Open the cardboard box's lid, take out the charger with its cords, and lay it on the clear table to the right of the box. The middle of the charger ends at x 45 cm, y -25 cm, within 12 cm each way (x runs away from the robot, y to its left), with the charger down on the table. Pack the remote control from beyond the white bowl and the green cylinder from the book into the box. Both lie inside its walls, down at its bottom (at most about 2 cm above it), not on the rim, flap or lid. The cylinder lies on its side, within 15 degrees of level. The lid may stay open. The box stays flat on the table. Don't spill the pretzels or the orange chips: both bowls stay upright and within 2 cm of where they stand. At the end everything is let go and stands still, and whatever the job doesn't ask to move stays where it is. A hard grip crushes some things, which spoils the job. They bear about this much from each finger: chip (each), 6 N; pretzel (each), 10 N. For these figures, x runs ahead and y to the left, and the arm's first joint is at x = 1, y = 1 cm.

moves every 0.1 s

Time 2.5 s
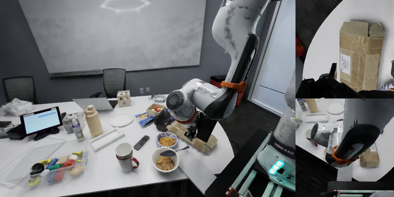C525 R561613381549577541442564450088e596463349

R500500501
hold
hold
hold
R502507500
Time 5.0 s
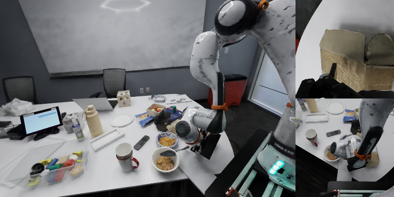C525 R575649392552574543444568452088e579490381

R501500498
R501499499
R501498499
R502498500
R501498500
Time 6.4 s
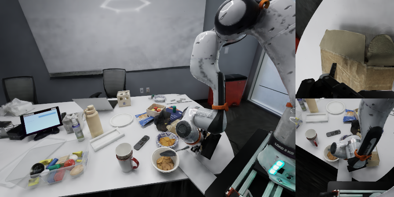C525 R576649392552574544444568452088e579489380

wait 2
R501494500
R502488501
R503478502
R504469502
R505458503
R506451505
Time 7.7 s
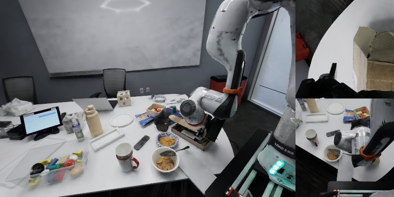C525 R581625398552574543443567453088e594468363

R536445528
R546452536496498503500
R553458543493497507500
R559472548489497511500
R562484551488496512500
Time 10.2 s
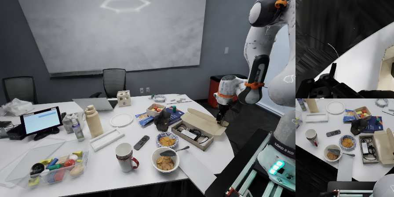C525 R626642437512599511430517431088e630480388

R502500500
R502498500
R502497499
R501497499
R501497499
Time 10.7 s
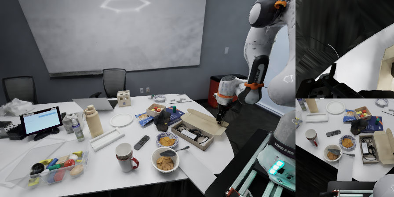C525 R627642437513599511430517431088e630480388

R500497499
R500497499
R500497499
R500497499
R500497499
R500498498
R500499498
R500499498
hold
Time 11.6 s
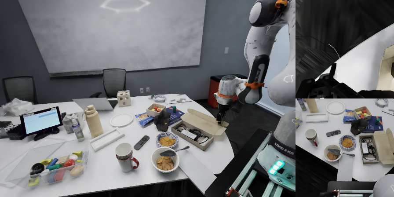C525 R627642437513599511430517431088e630479387

hold
hold
hold
R498495498
R496490496499499501500
R486477491498498501500
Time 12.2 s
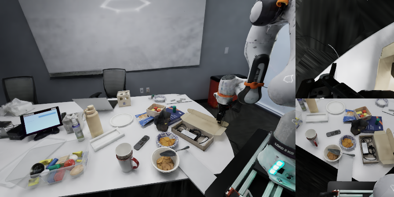C525 R626641437513599510430516431088e630478386

R478465486497498502500
R460463479495497502500
R446465474494497502500
R433480473494496502500
R426495475494496502500
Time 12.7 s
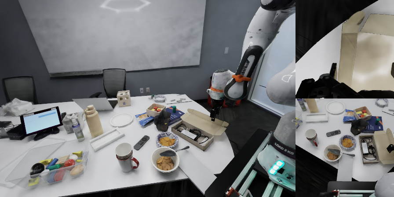C525 R608631430509600504432509428088e626470376

R423508478494496502484
R421516482494497502484
R426519487494499503467
R430520492495500503477
R446518499496501503460
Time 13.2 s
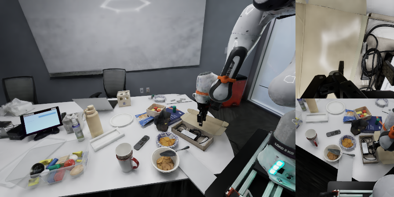C525 R582633420507600497436502423062e618471378

R459516503497502502460
R475513506498503501462
R484510508499503501471
R489508508500503501481
R491507508500503501490
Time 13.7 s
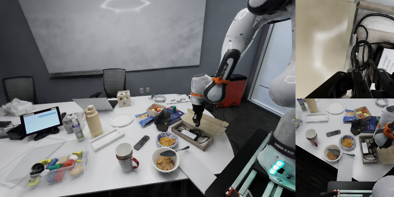C525 R576636420507600495437500422019e616474382

R491506507500503501500
R491506507500503501500
R492506506
R494505504
R497503502
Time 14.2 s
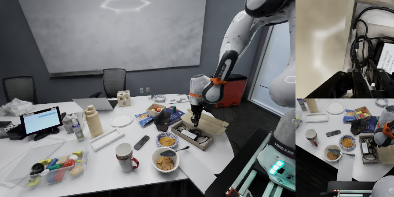C525 R574637421505600494435499424018e616476384

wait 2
R503499500
R503498500
R502498500
R502498500
R502498500
R502498500
R501498500
R501498500
R501498500
R501498500
R501498499
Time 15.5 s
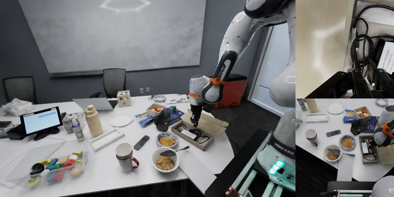C525 R574637422505600494435499424018e615476384

R501499499
R501500498
hold
hold
hold
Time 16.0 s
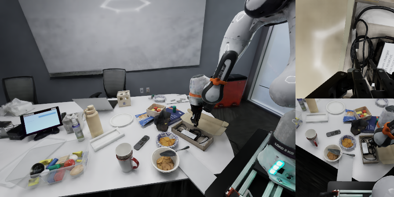C525 R574637421506600494435499424018e615476384

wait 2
R500504497501500501500
R501508494503500503500
R501516490504501505500
R500522487504502506500
R498525488502502505500
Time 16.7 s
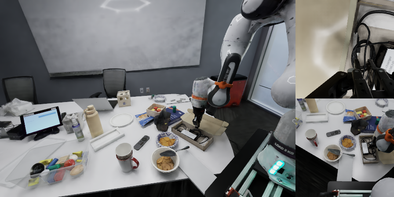C525 R576640419504600499436502423018e613477384

R495527490501502504500
R493528495500502503500
R493529498499502503500
R493528501499502502500
R494528503
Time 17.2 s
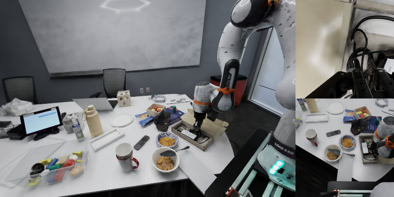C525 R576646417502600500436501424018e607481387

R494523503
R494518503
R496514502
R497511503
R497510503
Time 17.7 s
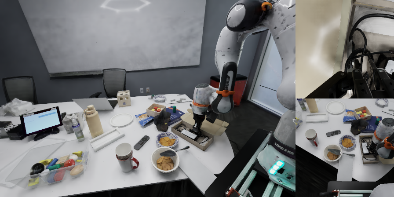C525 R575649417502600500435501424018e604484389

R497510503
R498509502499501502482
R498508501499501501482
R499505501500500501484
R499501500500500501494
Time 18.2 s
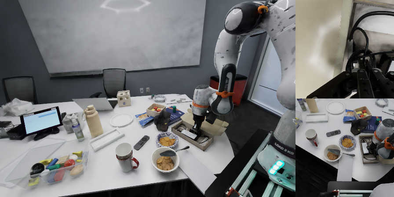C525 R575651418501600499435500424006e604486391

R499501499500500501495
R498501499500500500495
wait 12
R499496497
R500492495
R500479494
R499466494
R500447494
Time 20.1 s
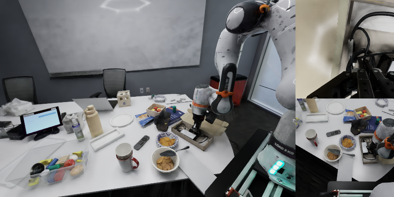C525 R573650417499600499434498425005e607484389

R504430495
R510413494
R515403492501498497495
R527401496501497495496
R540405499502496494496
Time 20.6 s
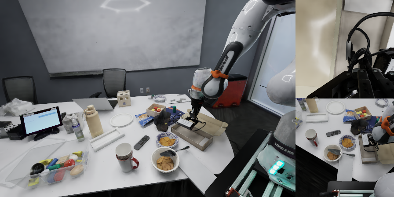C525 R569623421493600498432494427005e618468372

R561426515502496492496e473460396
R577444530502495492496e479475427
R584463546502496493496
R581479555500496495496
R572491563498497498496
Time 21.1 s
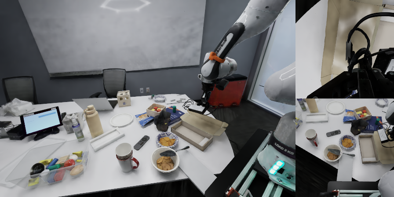C525 R590606435500600502433501425005e616460353

R563499569497497499496
R552503576496497501496e549525556
R544504580496496502496e547531558
R538512582496496502496
R535519582497496502496
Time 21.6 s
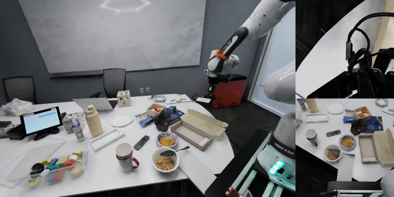C525 R615606465502600502434502425005e632469372

R525538566497497501496
R515554551497497501496
R502568529496497501496
R493575515497497501496
R488569508
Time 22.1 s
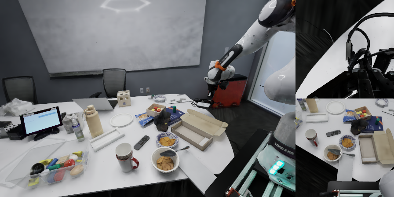C525 R623628479500600499435499424004e641487391

R488560505e491538531
R491544505e489528523
R494531506
R495522506
R496518506
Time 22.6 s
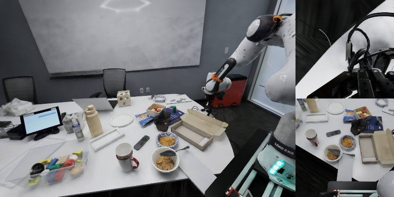C525 R621646479499600498436498423005e640499400

R497516505
R496517503
R495513502
R494510501
R493508499
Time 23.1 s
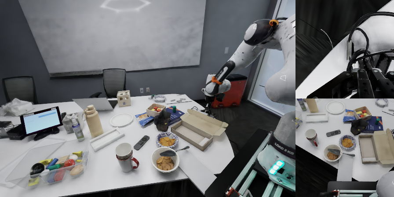C525 R622650481500600499436499423005e640502402

R493506499
R493505498
R493504498
R494502498500500500514
R496501498500500500510
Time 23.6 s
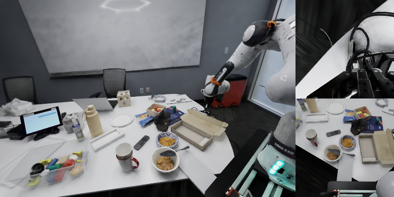C525 R620652481500600499436500423010e639503403

R498499499500500500510
R501497500
R504494501
R504494501
R503494500
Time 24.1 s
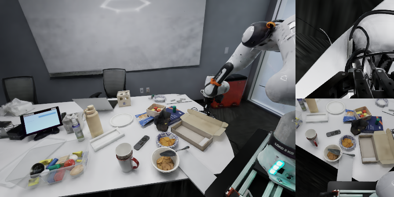C525 R619653481500600499436500423015e638504403

R502495499
R502495498
R502495498
R501496497
R501498496
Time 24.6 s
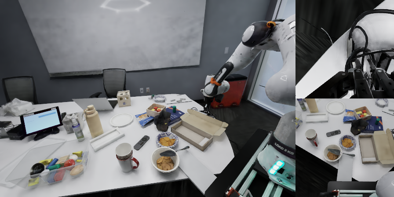C525 R620652482500600500436500423015e638503403

R501499495
R500500495
R500500496
R499500498
hold
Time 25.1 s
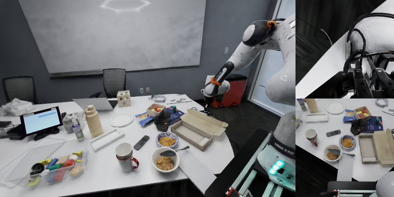C525 R620652480500600500436500423015e638502402

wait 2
R499494500
R499487500
R497473500
R496461498
R485448492499506501500
R475440485499511501500
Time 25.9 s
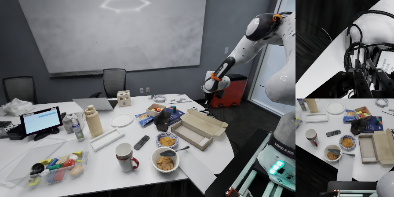C525 R619641481501600500435500424015e637495399

R463432477499516501500
R455427471499520500500
R446431465499521499500
R441437461500522499500
R431450456500525499509
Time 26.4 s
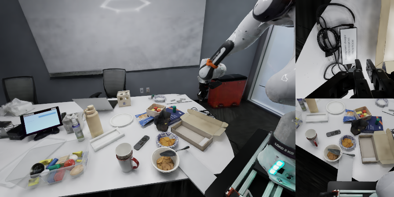C525 R600618472500600499420499440017e629479386

R425462453500527499509e456466460
R421475452500528499511e457475467
R418484453500527500500
R418491455501526500509
R419495457501526500506
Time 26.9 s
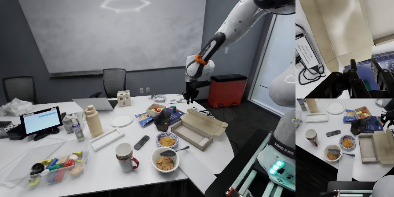C525 R572610455500600498407499464030e616470376

R418497459501526500510
R416498461502526501505
R415498461502526501509
R414498462502526501505
R412497465502526501509
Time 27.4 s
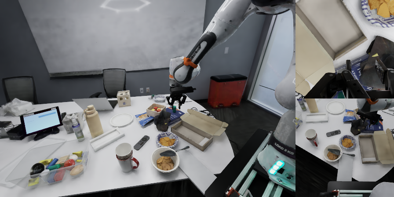C525 R538609435500600498400500496045e603470372

R411498467501525501505
R410502468501525501509e456517500
R409507469500526500505e452523503
R410517469499528500510
R409524468499529500506
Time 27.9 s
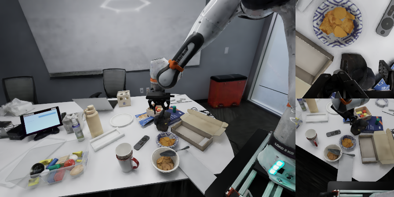C525 R507608418500600501403499525057e589474368

R416538472498527500510
R423550476499524500505
R435566484499523500509
R444577490500522500505
R455580497500519500500
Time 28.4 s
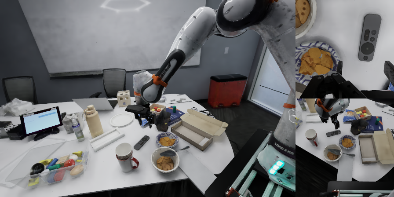C525 R486624406500600498414501550070e572487370

R462579501501515501500
R472564505501510501500e464553505
R478550508502506502500e472542502
R483531508502504502500
R485517506501504502500
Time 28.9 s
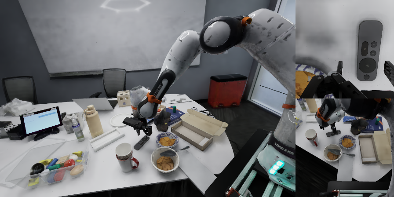C525 R481642406501600499418501557070e563501373

R486509504501503502500
R487507503501503502500
R489507502501503501500
R490508501501503501500
R492508501
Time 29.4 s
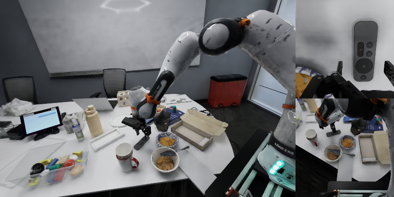C525 R479642407500600500419500559070e562502372

R494508501
R496506501
R498503502
hold
R500498501
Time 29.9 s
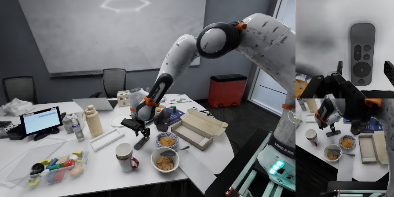C525 R477645407499600500420499560070e560504372

R501497499
R502498499
R502498498
R502498498
R502498498
R502498498
R502498498
R502498498
R502498498
R502498498
R502498499
R502498499
R501498499
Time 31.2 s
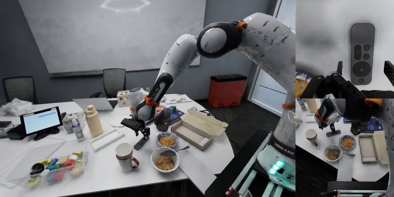C525 R477645407499600500420499560070e560504372

hold
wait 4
R499508503
R499514506499498500500
R499525508
R498534509
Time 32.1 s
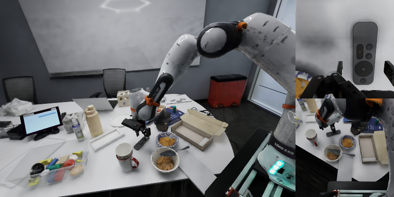C525 R479646407500600500420500560070e560504372

R495538508
R492537508
R490528508
R490519508
R490512509502498501500
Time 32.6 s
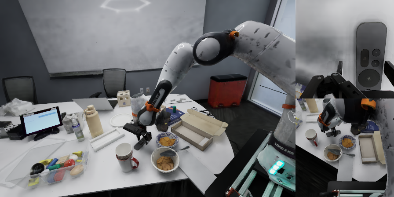C525 R479654407500600498420501560070e559510374

R491508508502498501500
R492507508502498501500
R493508507502498501500
R494508506502498501460
R496507505501498500460
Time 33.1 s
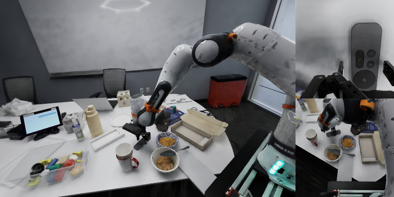C525 R477655408499600499419500559063e558512375

R498505503501499500460
R499502502501499500460
R500499501501500499460
R501499500500500499460
R502499500500500499460
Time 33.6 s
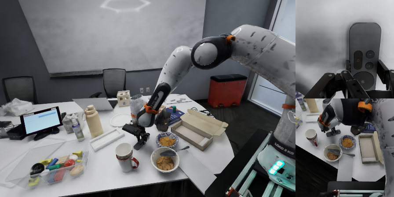C525 R477656409499600500418499558047e557513375

R502500500500500500460
R502500500
R502500500
R502500499
R502500499
R502500499
R502500499
R502500499
R502500499
R502500499
R502499499
R502499499
R502499499
R502499499
R502499499
R502493499
R502486499
R504469500500498499490
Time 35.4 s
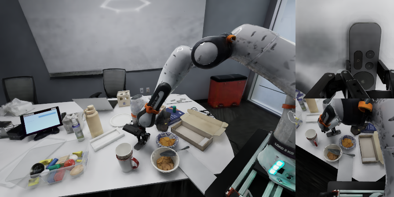C525 R477656409499600500418499558047e558512374

R504452501500496500490
R512430503500488500490
R521415503499481499490
R536408503498474499490
R547407504498471498490
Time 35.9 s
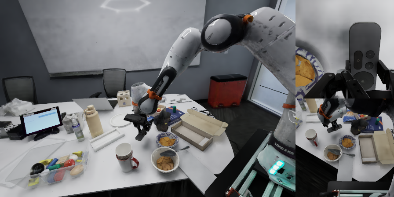C525 R480638411498600501411498545047e565499374

R564421506499468498490e559428486
R576435507499466499490
R587455507499465499490
R591470507499466499490
R590481508499467501490
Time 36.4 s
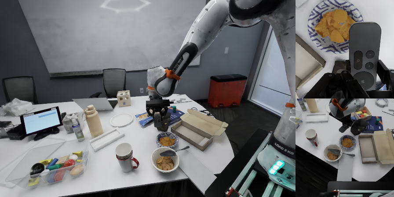C525 R510618418501600500400501502047e586477371

R588488510499468502490
R584497510499468502490
R580504512500467502490
R570515512500468503490
R562524512500469503490
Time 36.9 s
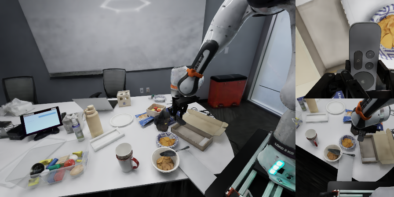C525 R544622422502600498407501463047e600471371

R549532512501471502490e510509520
R539538513501473502490e503517527
R522534513501479502490
R510529513501485502490
R499517513501491502490
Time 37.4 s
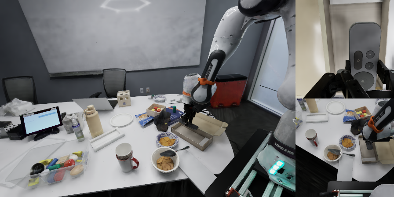C525 R561634422501600498420500439047e603474378

R493507513501494502490
R490500514502496501490
R489497516502498501490
R489496516502498501490
R489497516
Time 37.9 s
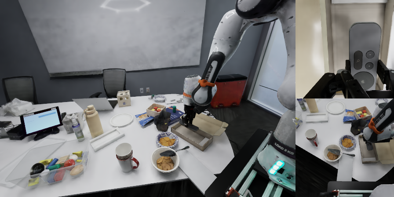C525 R560636423501600498422499437047e602476380

R491498513
R494500508
R498502503
R500502500
R502502499
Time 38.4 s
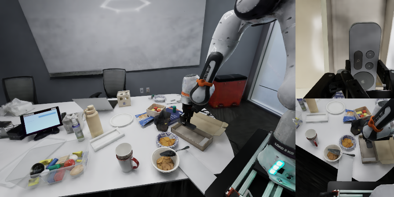C525 R558635426500600499423499436047e602476380

R502500499
R502499499
R501498500
hold
hold
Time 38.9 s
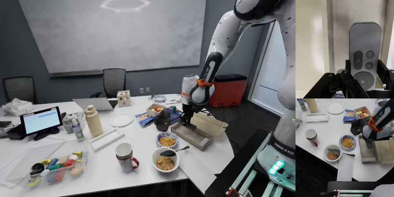C525 R558636426500600499423499436047e602476381

hold
hold
hold
hold
hold
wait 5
